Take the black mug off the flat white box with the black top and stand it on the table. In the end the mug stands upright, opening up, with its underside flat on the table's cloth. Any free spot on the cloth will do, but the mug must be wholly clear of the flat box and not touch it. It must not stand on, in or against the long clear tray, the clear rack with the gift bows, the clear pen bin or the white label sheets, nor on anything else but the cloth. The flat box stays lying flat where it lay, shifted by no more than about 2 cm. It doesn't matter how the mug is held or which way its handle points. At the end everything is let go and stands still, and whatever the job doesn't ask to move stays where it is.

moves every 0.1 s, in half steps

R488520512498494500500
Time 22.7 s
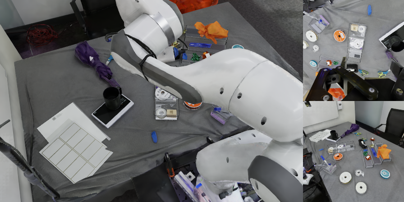C557 R504666396516597520402518493088e571605290

R476538523496486501500
R462560536492478501500
R451574544490474502500
R448580546491472504500
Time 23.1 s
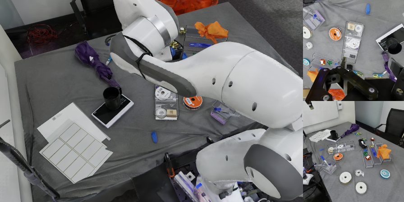C557 R500673400514597519403517484088e569603296

R458562536493478503500
R458560536493478503500
R456560537493476503500
R451566542493472503500
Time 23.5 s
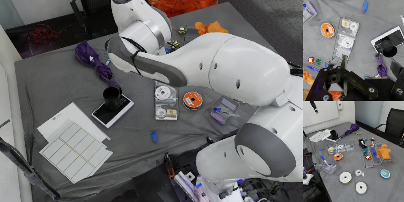C557 R494683406510598516405515473088e566601305

R460552536492478501500
R458556538492478501500
R453556543492476501500
R448560550493472503500
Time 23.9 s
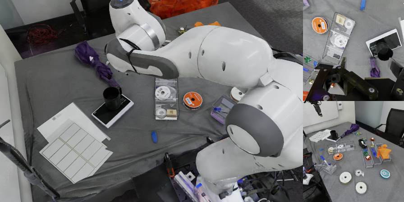C557 R489692410508599513408512463088e562600314

R457548545494476501500
R456552547494476501500
R455556551494474501500
R449562556494472501500
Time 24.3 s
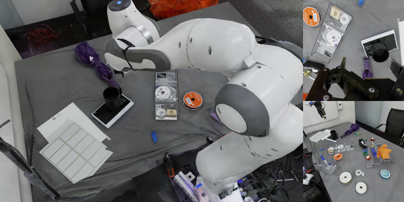C557 R483701415505599510413509452088e558600324

R458550548494478501500
R457554551494478501500
R455558553494476501500
R449564556494472501500
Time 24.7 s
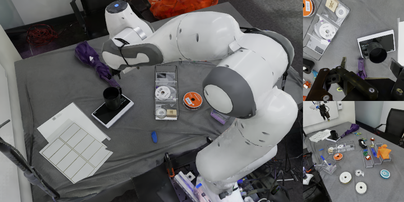C557 R477710420503600506418506443088e554602335

R458552548496478501500
R457556551496476501500
R455560553496474501500
R449568556494472501500
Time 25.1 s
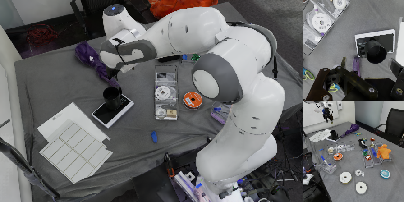C557 R472719425501600503425503434088e549606345

R458556548496478501500
R460564546496482501500
R463566543498486500500
R465564541500486500500
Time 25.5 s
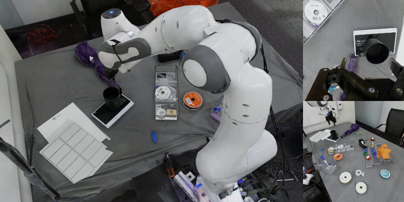C557 R467729430500600499430500428088e545611355

R468560538500488500500
R476544533502490500500
R483536528502494500500
R486530523504496499500
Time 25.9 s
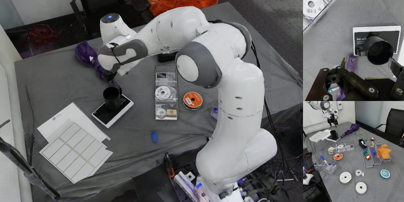C557 R464736432500600498432498427088e543615361

R490526520504496499500
R491524518504496499500
R493522518
R495522517
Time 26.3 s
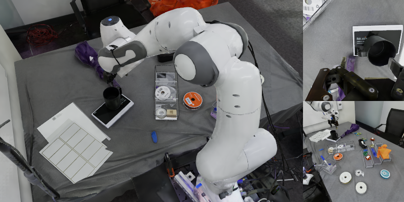C557 R463740433499600498433498426088e541617363

R495520517506496499500
R495520517506498499500
R495514515
R497510515
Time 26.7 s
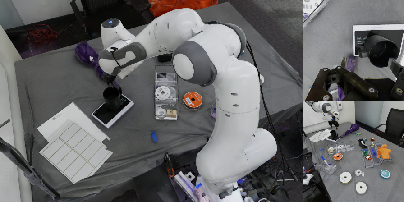C557 R463742433499600498433498426088e541618364

R496504513
R498502513
R498500513
R498500513
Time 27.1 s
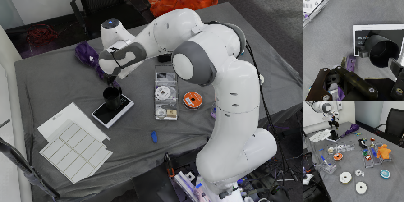C557 R463743434499600499433499425088e541619365

R498500511
R497500507
R499502504
hold
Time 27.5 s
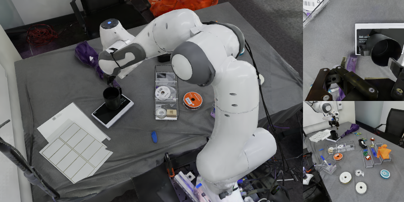C557 R462743435500600500434500425088e540619365

hold
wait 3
R490514502500496500500
R483532505500492500500
R481556506498488500500
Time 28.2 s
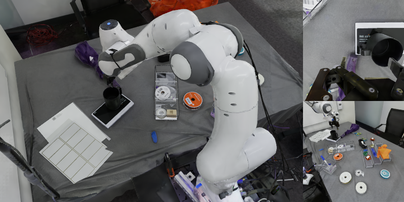C557 R462745435500600501434500425088e539620366

R485576505498486500500
R491580506498488500500
R495576505498490500500
R497558505498492500500
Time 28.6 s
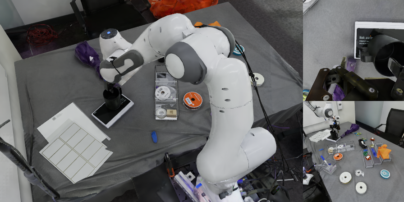C557 R460756435500600500437500422088e536626371

R497544505500494500500
R497524505
R497514505
R498504502500496500460
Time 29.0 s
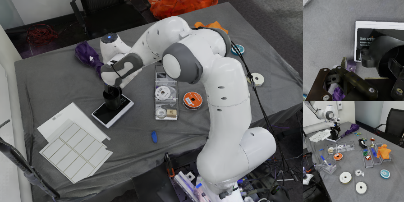C557 R460761436500600500438500422087e535629373

R498500502500496500460
R500498502500496500460
R500498502500496500460
R500500502500496500460
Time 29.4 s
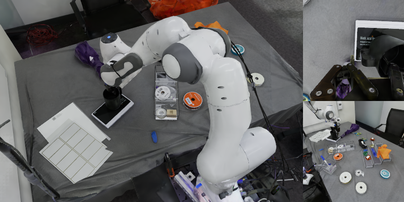C557 R460761436500600500438500422053e535629373

R502500502500496500460
R502500502500496500460
R502500500500498500462
R502500500500498500469
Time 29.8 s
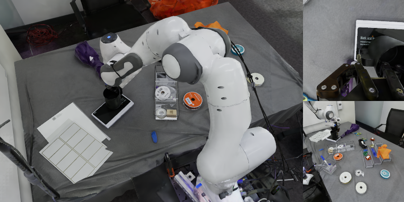C557 R460761436500600500439500421031e535629373

R502500500500500500469
R502500500498500500469
hold
hold
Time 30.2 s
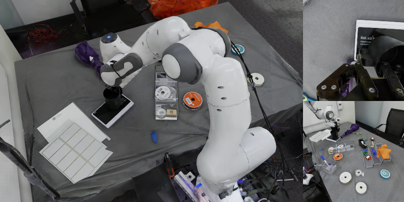C557 R460761436500600500439500421031e535629373

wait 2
R502484500
R502470500
R502446498
R501422496
